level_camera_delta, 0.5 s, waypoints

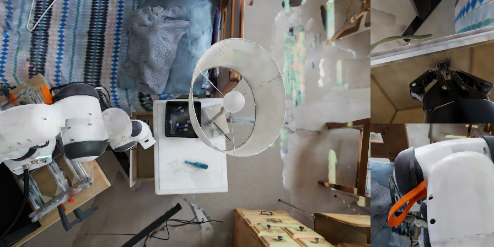R -207 1313 85, 1 100 0, 18 0 98, 18. Camera 1230, 0 99 11, 100 0 0

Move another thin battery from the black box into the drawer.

R497437497500499500499
